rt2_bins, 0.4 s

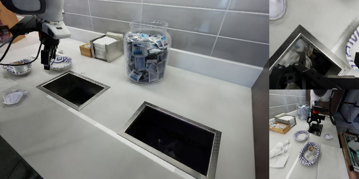R 497 59 85, -14 32 -94, 73 68 12, 87. Camera 233 -598 389, 66 45 -60, 58 -82 1

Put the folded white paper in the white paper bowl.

0 95 127 131 117 114 183 1
